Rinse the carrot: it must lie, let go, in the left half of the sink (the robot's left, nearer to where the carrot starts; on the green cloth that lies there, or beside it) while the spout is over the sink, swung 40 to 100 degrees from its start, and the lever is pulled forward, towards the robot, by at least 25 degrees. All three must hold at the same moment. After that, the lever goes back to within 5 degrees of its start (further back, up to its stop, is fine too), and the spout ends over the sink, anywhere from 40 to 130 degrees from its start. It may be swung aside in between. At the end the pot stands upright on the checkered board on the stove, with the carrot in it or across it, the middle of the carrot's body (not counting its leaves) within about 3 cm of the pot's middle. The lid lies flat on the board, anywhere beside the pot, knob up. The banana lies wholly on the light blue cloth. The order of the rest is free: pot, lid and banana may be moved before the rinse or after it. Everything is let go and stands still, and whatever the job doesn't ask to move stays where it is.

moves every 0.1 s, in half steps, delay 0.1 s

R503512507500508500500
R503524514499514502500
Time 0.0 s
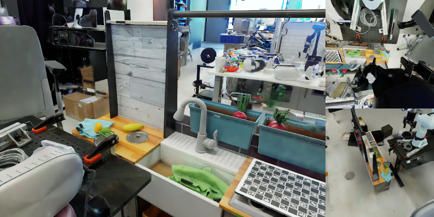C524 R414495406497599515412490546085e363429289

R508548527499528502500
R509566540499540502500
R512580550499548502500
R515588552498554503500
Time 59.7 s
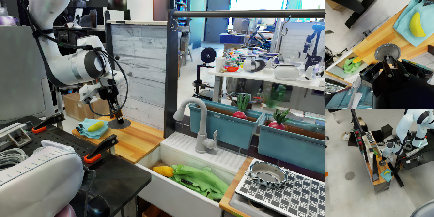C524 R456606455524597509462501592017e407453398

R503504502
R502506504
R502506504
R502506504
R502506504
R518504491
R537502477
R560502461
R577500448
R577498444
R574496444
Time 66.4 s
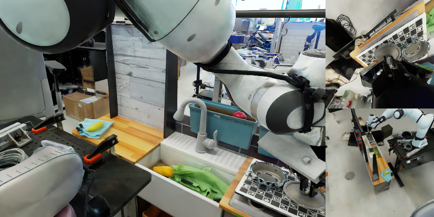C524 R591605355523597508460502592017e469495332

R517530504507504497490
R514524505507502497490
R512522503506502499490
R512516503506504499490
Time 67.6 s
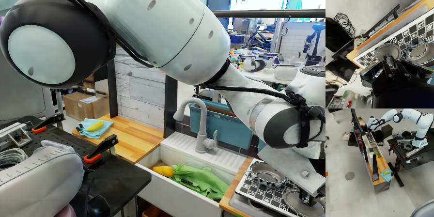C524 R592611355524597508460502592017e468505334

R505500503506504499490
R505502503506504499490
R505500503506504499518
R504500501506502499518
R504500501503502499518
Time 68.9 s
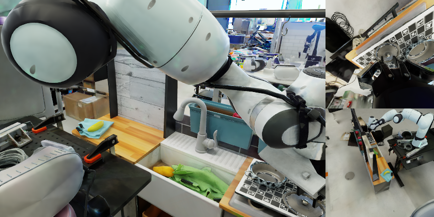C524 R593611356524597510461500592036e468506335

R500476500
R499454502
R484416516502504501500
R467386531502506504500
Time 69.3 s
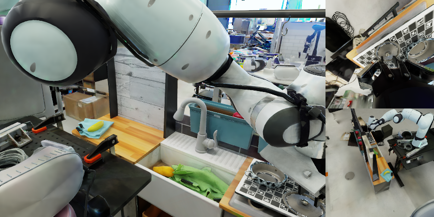C524 R594608356525596510461500592036e468502335

R442390545504510508500
R421406555503512509500
R405426561505514511500
R411452548503512509500
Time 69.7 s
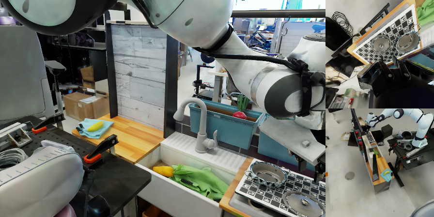C524 R591594364525596512464498593036e468488336

R410460547503514509506
R408458549504516508507
R407454555506518509505
R417456547504514508500
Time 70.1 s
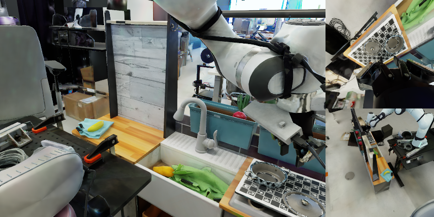C524 R583590372522597513469494595042e466476337

R416454549504514508500
R413452552504514505500
R408450560505516506500
R416456552504514505500
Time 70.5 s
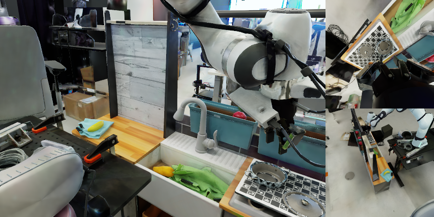C524 R576586379520597515474491596042e464468339

R415456553504514505505
R414454555504514505505
R409454562504514505500
R419458551504512505500
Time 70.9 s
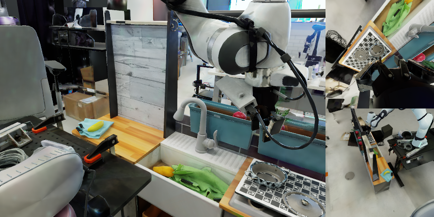C524 R567581388519597516480488597047e460460342

R417458554504512505500
R413458557504514505500e453430526
R408456563505516506500e449430528
R419462551504512505500
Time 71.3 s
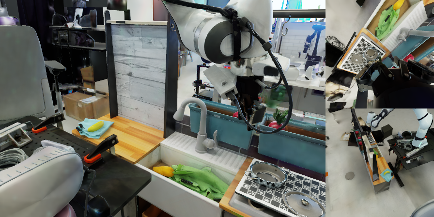C524 R559576397517597518485484598047e457454346

R416462552502512504506
R417462550502514504506
R411462555504516505500
R421468545502514504500
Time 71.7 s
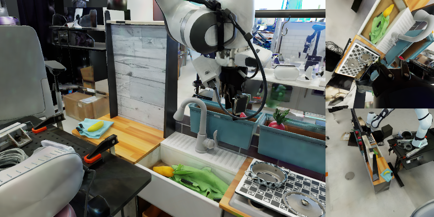C524 R551573407515597520491482598053e452449349

R418468548503512502500
R416470552503514502500
R409470559505514503500
R418472548502512504500
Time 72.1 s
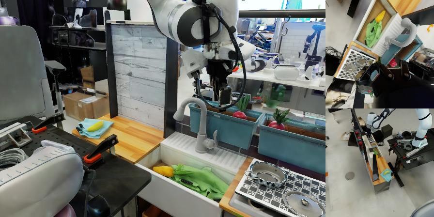C524 R543570415515597521496479598053e449445352

R417472550502512504505
R415474553504514505505
R410476560505514503500
R423480545503512502500
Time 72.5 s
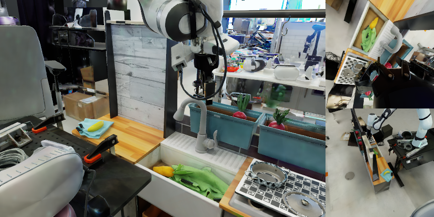C524 R535568424513596523502477597058e445442356

R422480546503512502500
R422480546504512505500
R428486541504512505500
R435492538503510502500
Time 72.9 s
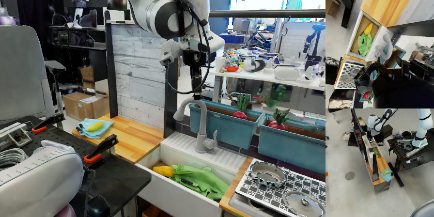C524 R528567431513596524506475597058e442441358

R448504530502508501500
R458516522500506500500
R470530516
R479540512
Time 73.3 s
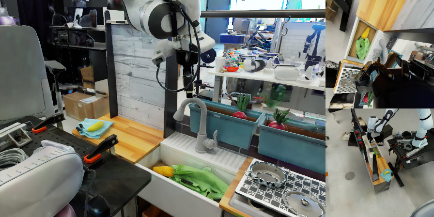C524 R523568436512596524509474596058e441441361

R485544511
R488544514
R490530515
R491524516
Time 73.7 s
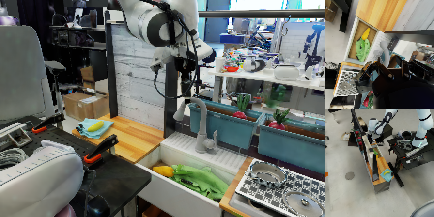C524 R523574436512596524510475596058e443443362

R493518517
R493518517
R493520517
R493522517
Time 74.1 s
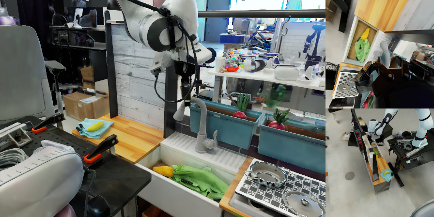C524 R523576437512596524510475596058e444445363

R494520515
R494514515
R494508513
R492504512
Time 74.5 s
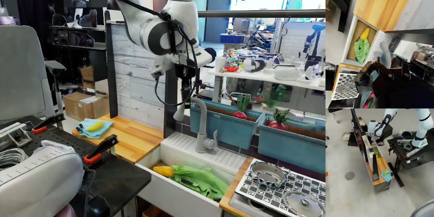C524 R523578438512596524510475596058e445446364

R490502510
R489502512
R490502510
R491502506
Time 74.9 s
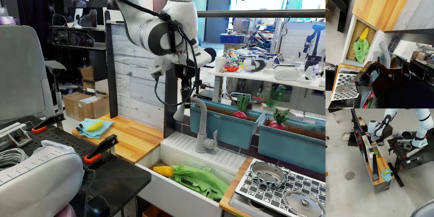C524 R523578439513596524510474596058e445447364

R494502501
R497500498
R498500496
R498500496
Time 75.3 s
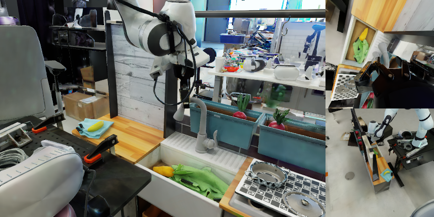C524 R522579440513596524510475596058e444447365

R498498496
R498498496
R498498496
R498498496
R498498496
R499496497
R499496497
R498496499
R498496499
